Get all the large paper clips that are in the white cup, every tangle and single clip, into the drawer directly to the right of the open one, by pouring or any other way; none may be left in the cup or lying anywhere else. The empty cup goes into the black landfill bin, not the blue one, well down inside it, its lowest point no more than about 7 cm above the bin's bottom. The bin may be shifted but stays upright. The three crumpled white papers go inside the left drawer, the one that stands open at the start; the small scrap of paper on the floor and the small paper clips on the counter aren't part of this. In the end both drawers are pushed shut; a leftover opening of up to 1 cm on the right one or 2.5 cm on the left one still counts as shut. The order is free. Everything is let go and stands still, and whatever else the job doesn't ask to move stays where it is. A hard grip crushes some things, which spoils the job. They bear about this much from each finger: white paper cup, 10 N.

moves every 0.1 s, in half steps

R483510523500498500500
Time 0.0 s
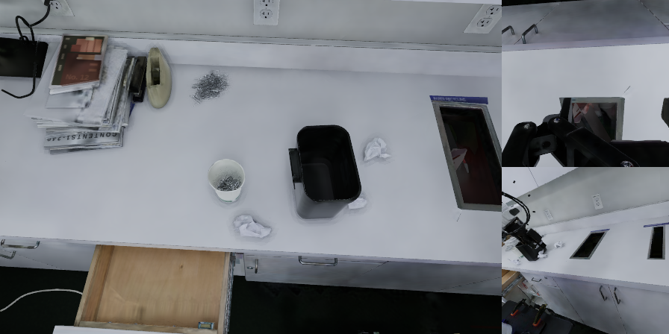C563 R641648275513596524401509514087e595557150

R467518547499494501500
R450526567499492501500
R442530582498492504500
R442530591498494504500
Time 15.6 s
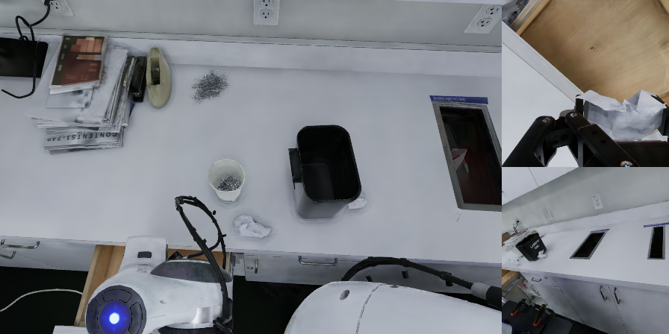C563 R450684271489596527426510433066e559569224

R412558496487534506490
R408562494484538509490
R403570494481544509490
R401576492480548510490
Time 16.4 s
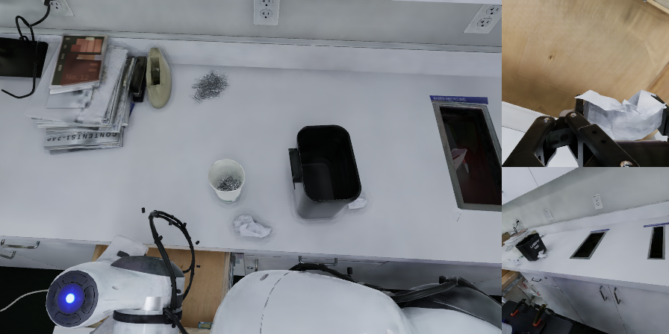C563 R431699272490598519407497464066e543588229

R434582490486528505490
R437592490487526506490
R440598490488524505490
R448606490488520505490
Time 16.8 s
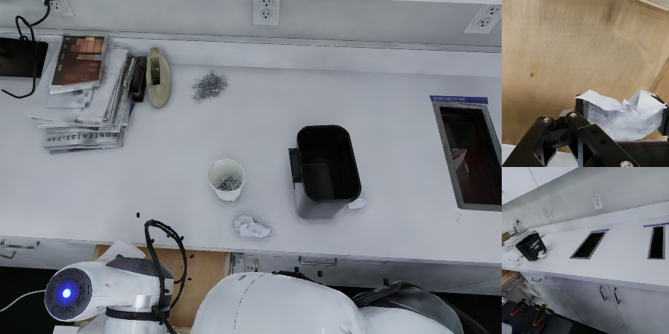C563 R426708271490598517403495476066e537597230

R455610492490514504490
R464592493493510504490
R469584493494506505490
R472574493496504504490
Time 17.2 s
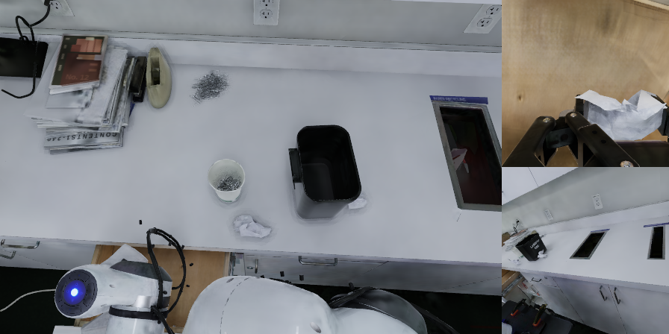C563 R423722271492599515402495482065e533609230

R473566492497502506490
R473550492497500506490
R475544490497500508490
R475540490497500508490
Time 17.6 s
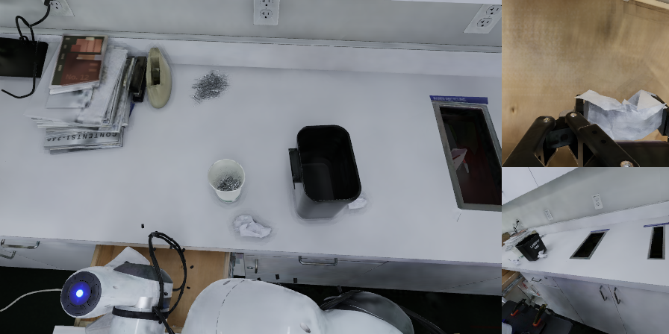C563 R422728271492599514402495483065e531613230

R476540492498500507490
R479540492497500506490
R478536490498500507490
R478534490498500507490
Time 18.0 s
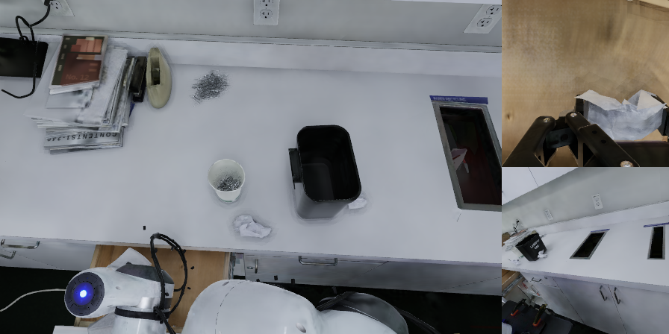C563 R422732271492599514402495483065e530616230

R481534491498500507490
R481534491497500506490
R481530491497500506490
R481526491497500506490
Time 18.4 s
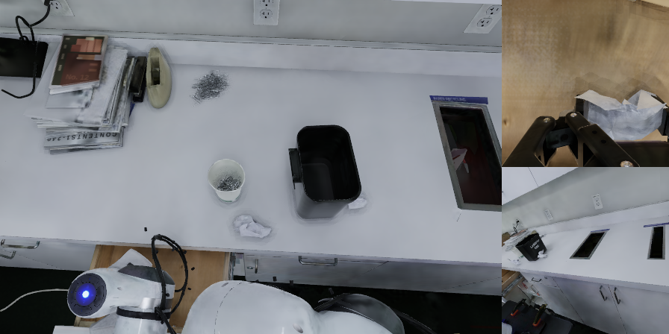C563 R422734271492599514402495483065e530618230

R481520491498500507490
R482518489498498507522
R482516489497498506522
R484516488497498506522
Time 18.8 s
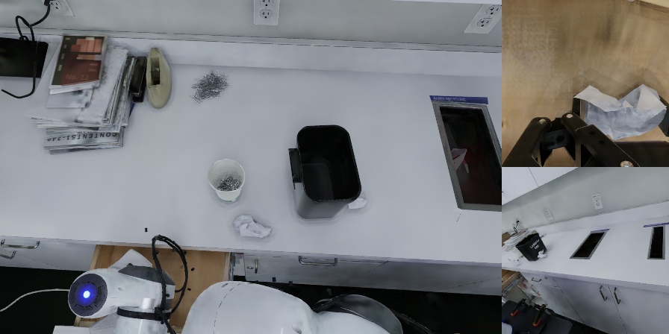C563 R421735271491599514402494484075e530619230

R486516491498498504517
R489512494498498504508
R494506500
hold
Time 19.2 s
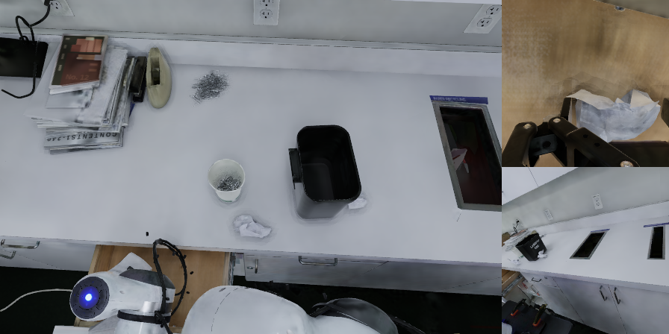C563 R420737270489599513402491484087e529621229

R501496504
R501496501
hold
R504500499
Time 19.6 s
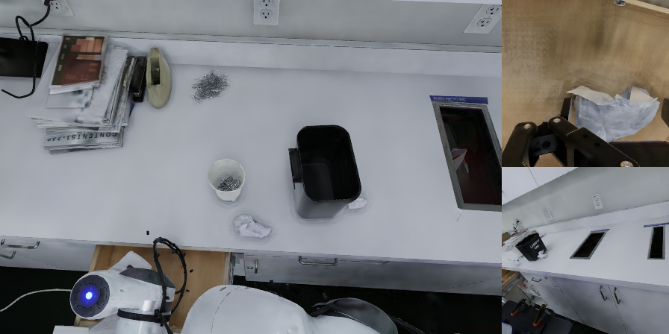C563 R419737270489598513402491483087e529621229

R504500499
R504500499
R504500499
R504500499
R503500497
R503500497
R503500497
R503500497
R503500497
R502498496
R502498496
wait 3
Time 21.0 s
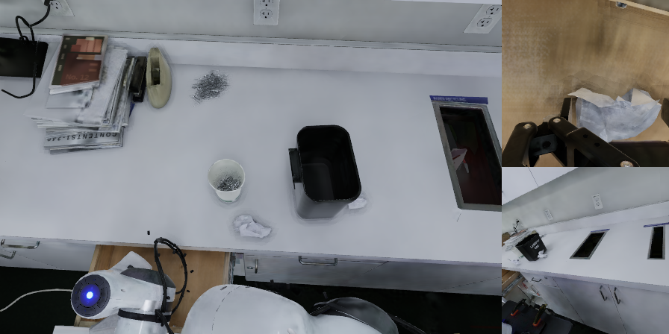C563 R420737270489599513402491483087e529620229

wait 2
R501450501
R501404501
R515364502
R537344502
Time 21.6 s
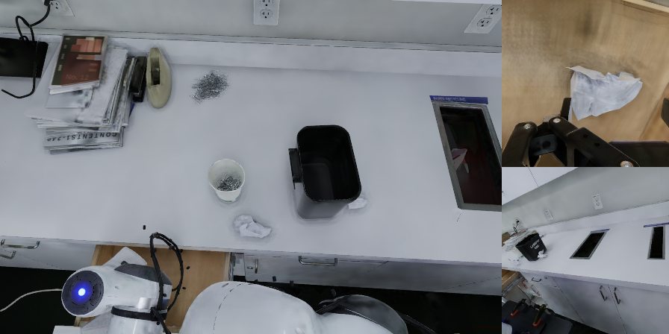C563 R418725271486598513402489483087e531613229

R582358504499500493500
R619378506499502493500
R637420505499502493500
R640450505497502494500
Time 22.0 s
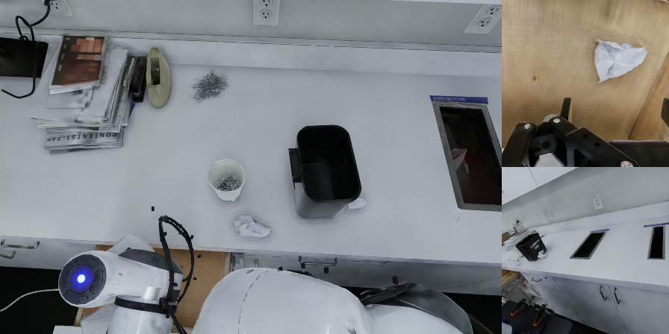C563 R429707274488598514402490483087e540594231

R630468501
R595482495
R587482494
R584480497
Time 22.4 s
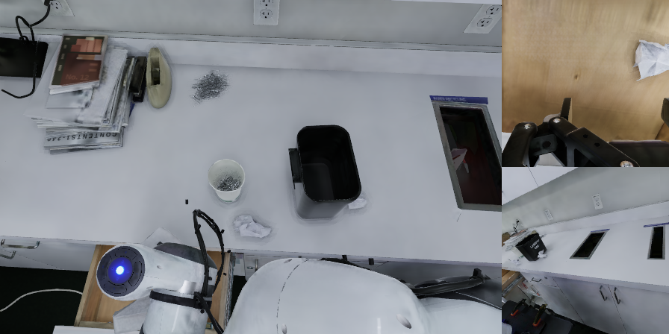C563 R445705275490599513402492484087e548583231

R589476503
R571476503501502504500
R573474506
R576472504500504506500
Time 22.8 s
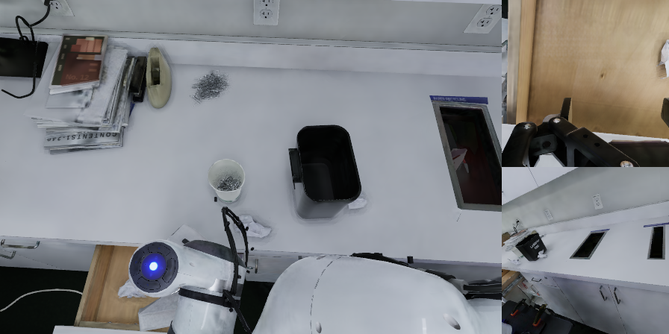C563 R455704276489599513402492484087e554577230

R585470504500504506500
R566472505
R570470506500504506500
R572470505498504507500
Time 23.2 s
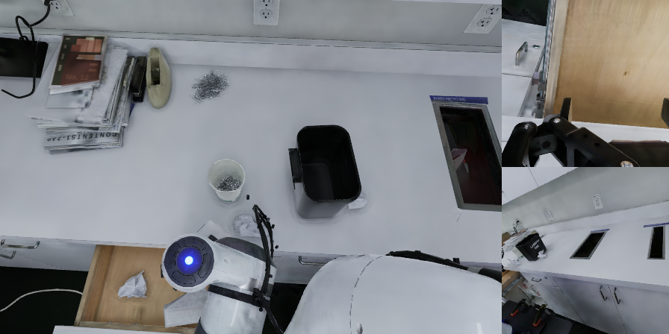C563 R469701278488599512401490487087e562570228

R579468507498506507500
R563472507498504507500
R565468509498506507500
R568466506498508510500
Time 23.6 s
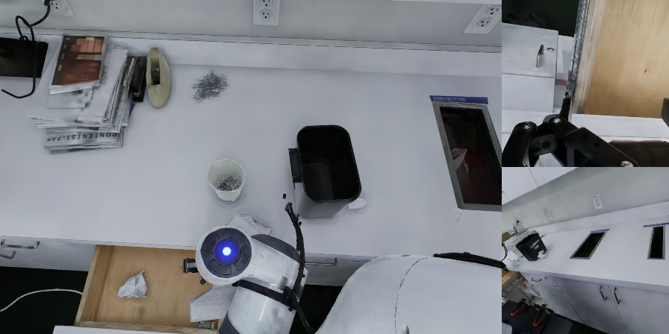C563 R479699279487599511401488489087e568565226

R576464509498508510500
R559468508500506508500
R563466510500508508500
R565464509499510511500
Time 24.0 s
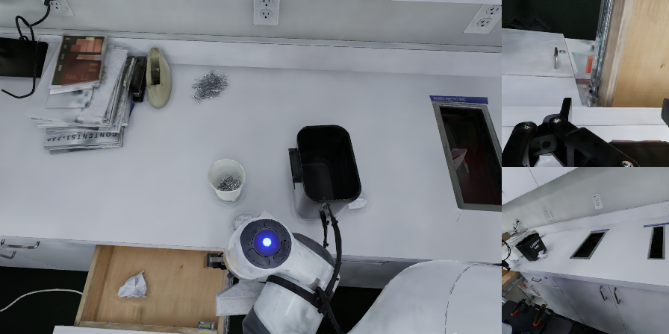C563 R492696280484598509401484495087e576560222

R575462511498512513500
R559466511501510510500
R563462513501512510500
R563460510499514511500
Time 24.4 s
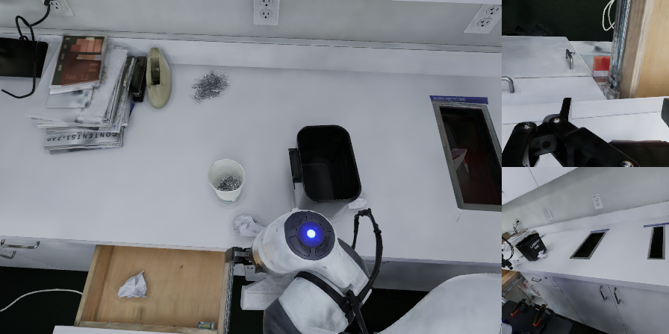C563 R503693281480598507402480502087e581556217

R570456512499514514500
R556462514501510510500
R560460516501512510500
R562458514499514511500
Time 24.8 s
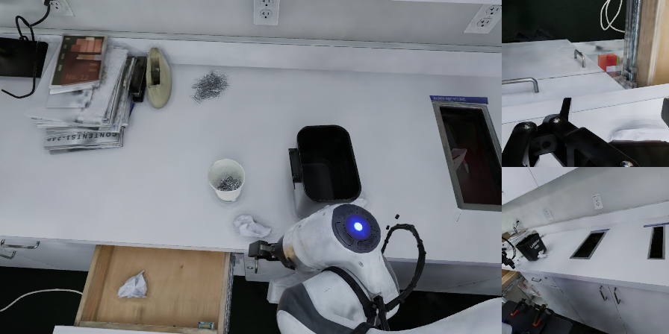C563 R514690282475597506404475509087e585553209

R569454513497518514500
R553460511497512511500
R555456510497512511500
R556454508494514514500
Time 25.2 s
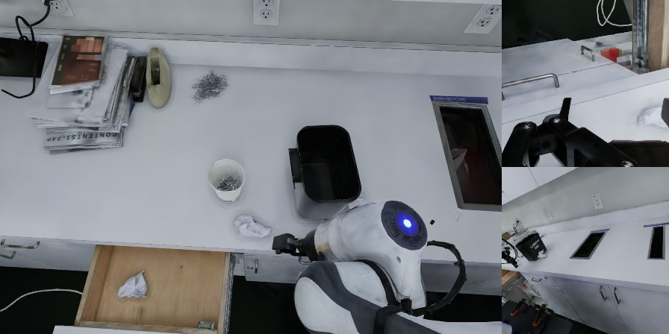C563 R524687283471595507406470517087e586551202

R567450512492516515500
R550456511495512513500
R552454512494512514500
R555454510492514515500
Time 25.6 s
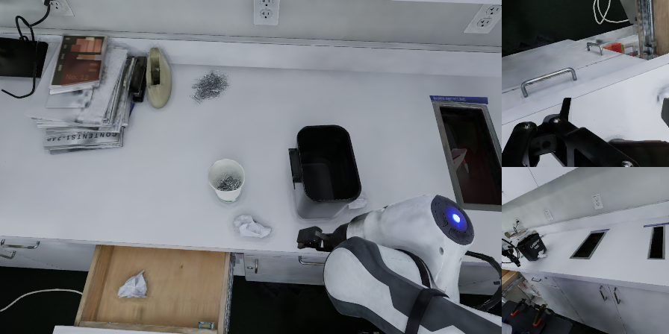C563 R537683284466594507410466527087e588549194

R565450512492516518500
R549456512494512514500
R550454514495512515500
R552454515492514515500
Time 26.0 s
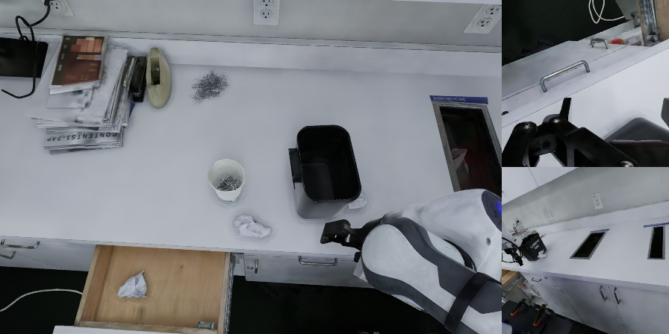C563 R548680285462592507415462536087e589549189

R563452519492518518500
R549458518492514515500
R550460528491516517500
R552462536488520516500
